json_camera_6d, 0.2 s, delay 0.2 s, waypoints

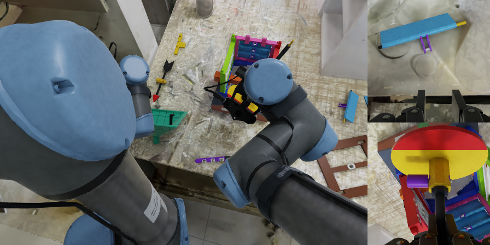R 208 -110 688, 23 -13 96, -80 -59 11, 10. L -240 -51 849, -40 25 88, 24 -90 36, 27. Camera 885, -13 -40 -91
{"right": {"position": [0.208, -0.110, 0.688], "rotation": [-0.551, 0.799, 0.242, -0.802, -0.587, 0.111], "gripper": 0.010}, "left": {"position": [-0.240, -0.051, 0.849], "rotation": [-0.886, -0.352, -0.302, 0.237, -0.903, 0.358], "gripper": 0.027}}

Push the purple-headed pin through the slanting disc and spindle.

{"right": {"position": [0.201, -0.112, 0.695], "rotation": [-0.456, 0.845, 0.280, -0.849, -0.507, 0.146], "gripper": 0.000}, "left": {"position": [-0.264, -0.050, 0.863], "rotation": [-0.917, -0.254, -0.307, 0.128, -0.917, 0.377], "gripper": 0.027}}
